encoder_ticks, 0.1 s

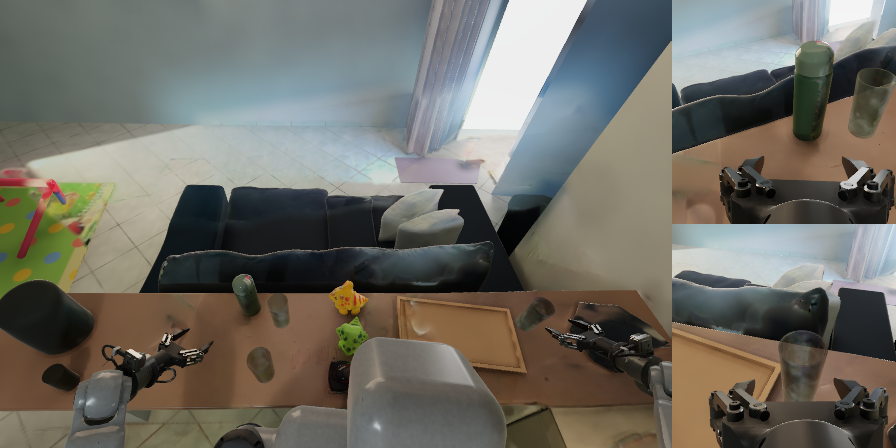R joints 5 -20 -48 79 69 -16 -52, 432 -636 158, 72 28 -64, 37 -93 1, 89. L joints 135 -49 -112 -122 -51 35 48, 290 466 163, 75 -27 -60, -34 -94 0, 89. Camera -48 57 1104, 66 3 -75, 8 -100 3
2104,1821,1499,2951,2828,1868,1454,89,3585,1487,770,661,1464,2445,2593,89

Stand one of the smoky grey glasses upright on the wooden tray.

2057,1871,1519,2894,2837,1886,1451,89,3585,1487,770,661,1464,2445,2593,89
